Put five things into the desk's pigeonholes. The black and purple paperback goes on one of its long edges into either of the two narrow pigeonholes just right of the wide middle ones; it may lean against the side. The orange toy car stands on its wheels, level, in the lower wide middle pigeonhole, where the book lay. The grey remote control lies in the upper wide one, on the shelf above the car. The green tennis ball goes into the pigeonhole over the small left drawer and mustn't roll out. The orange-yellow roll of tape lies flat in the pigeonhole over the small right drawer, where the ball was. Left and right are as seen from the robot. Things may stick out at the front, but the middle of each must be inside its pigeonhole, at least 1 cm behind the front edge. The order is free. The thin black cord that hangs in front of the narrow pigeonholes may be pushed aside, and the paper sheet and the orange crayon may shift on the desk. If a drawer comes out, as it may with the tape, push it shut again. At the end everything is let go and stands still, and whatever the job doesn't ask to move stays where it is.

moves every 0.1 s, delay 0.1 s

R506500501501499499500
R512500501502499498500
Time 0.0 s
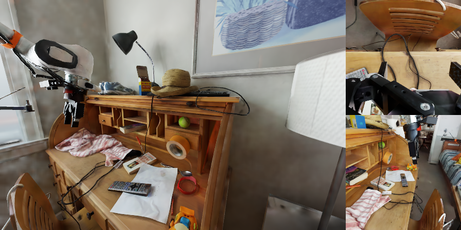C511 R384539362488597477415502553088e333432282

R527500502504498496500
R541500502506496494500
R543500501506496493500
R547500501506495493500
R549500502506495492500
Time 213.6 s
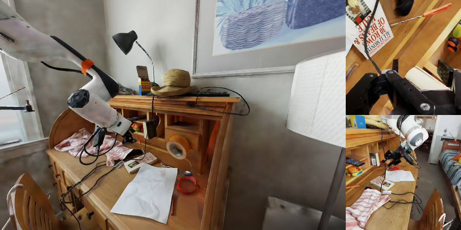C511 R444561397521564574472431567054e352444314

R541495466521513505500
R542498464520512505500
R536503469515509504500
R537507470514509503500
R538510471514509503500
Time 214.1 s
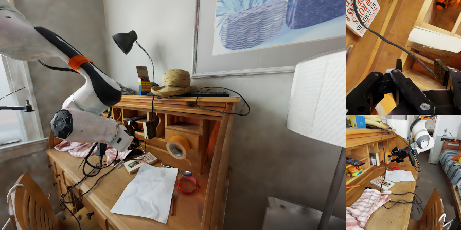C511 R457556386530542586485413548050e358445310

R537511472513508504500
R539513469513508504500
R541513468514508504500
R540512470513508504500e532523508
R542513470514508505500e534525508
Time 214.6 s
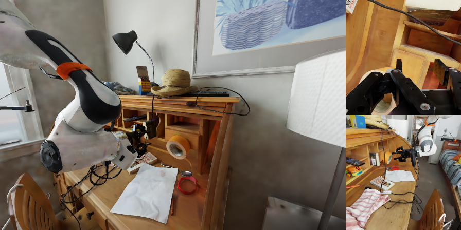C511 R470555376539525589491405530050e366449311

R542512472514508506500
R541513475514507506500
R531515483510505506500
R527516487508504506500
R523516491507503506500
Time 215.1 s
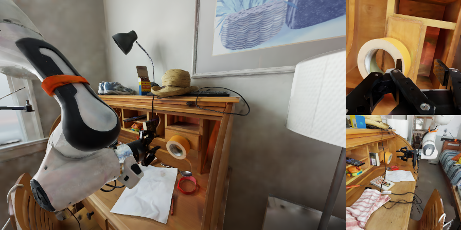C511 R482553366548510587494401514050e375454311

R522514491507502506500
R520514491507502506500
R518515491506501505500
R516516492505501505500
R512516495503500505500
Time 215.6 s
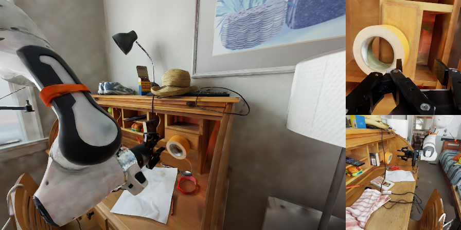C511 R488553362551503586496400506050e379458311

R511516496503500505500
R511515496503500505500
R512515495504500505500
R511515495503500506500
R509516496502500505500
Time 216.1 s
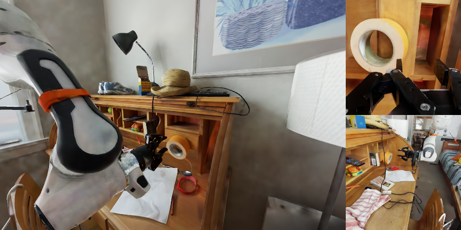C511 R490553361553500585496400502050e380459311

R507516498501499505500
R506516499501499505500
R505516499501499505500
R505516499501499505500
R504514499501499504500
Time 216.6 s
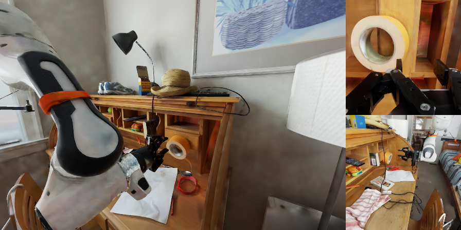C511 R491554360553500585498400501050e381460311

R503510500
R502505500
hold
R500498500
R500496500
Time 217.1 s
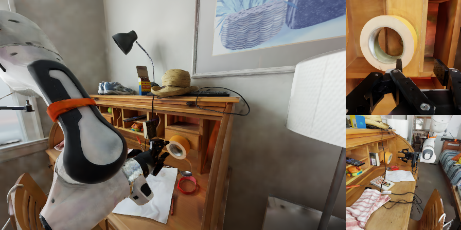C511 R492558360552501585501400500050e384463313

R499497499
R499497499
R499498499
R499498499
R499498499
R498498499
R498498499
R500498502500500500506
R501498504499500500506
R505498512499500500505
R508499520
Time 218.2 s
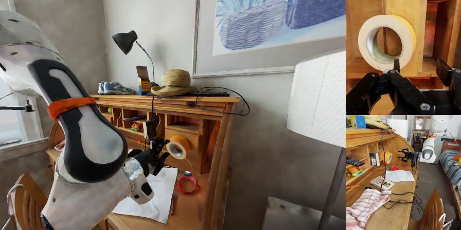C511 R493557360552500585500400500056e383463313

R513500530
R516503537
R513506531
R514509529
R515512525
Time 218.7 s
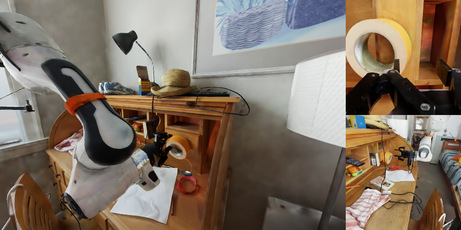C511 R496554369552499585499400499056e383464314

R515513521e509514505
R514513520e510514504
R513512518
R513511515
R512512512
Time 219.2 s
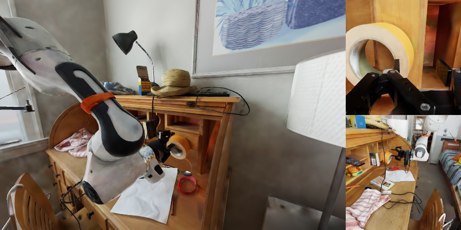C511 R499554376552499585500400499056e384466316

R511512511
R511512512
R512511515
R512511516
R512511517e510513501
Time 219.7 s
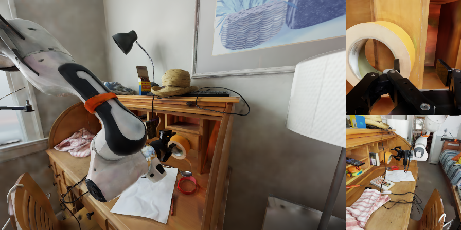C511 R500554376552500585500400500056e384466316

R512510517e510513501
R512510517
R511508517
R510508518
R510508517498499499500
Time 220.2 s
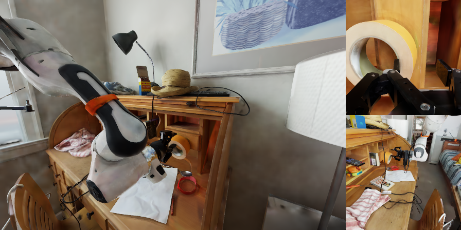C511 R501555376553500585502400499056e385467315

R510508517498499499500
R510508517498499499500
R510508517498499499500
R510508517498499499500
R510508517498499499500
R510508517498499499500
R510508517498499499500
R510508517498499499500
R500500500500500500500
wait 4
R499501502
R499501502
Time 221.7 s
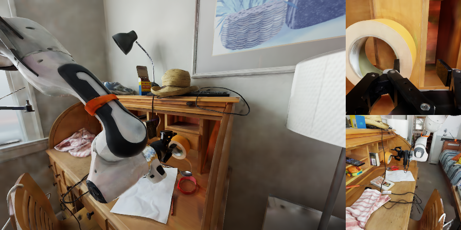C511 R501555376553499585502400498056e385467314

R499501501
R499501501
R499501501
R499502501
R498503501
R498505501
R497507500498499499500
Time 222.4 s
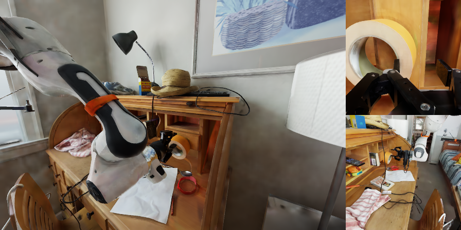C511 R501555376554499584502400498056e386467314

R496510500498498499500
R495513500497498499500
R497513503498498500500
R500512505
R503511507
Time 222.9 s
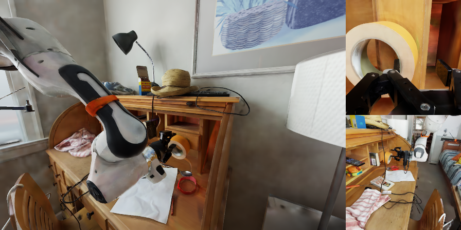C511 R500556377553500585500400499056e386467314

R506509507e507508500
R508509507e507508500
R509508507
R510507507
R509507506
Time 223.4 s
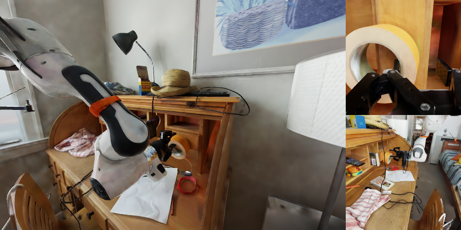C511 R500556379552499585501400499056e386467314

R508508506
R507508505
R506508504
R506509502
R505509501
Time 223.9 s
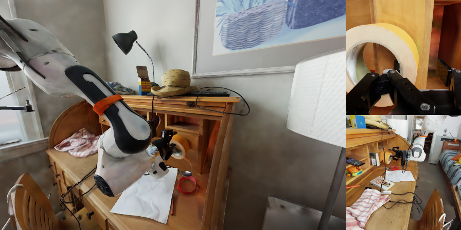C511 R502555381552499585500400499056e387468314

R505509501
R505509501
R504508501
R503507500
R502504499
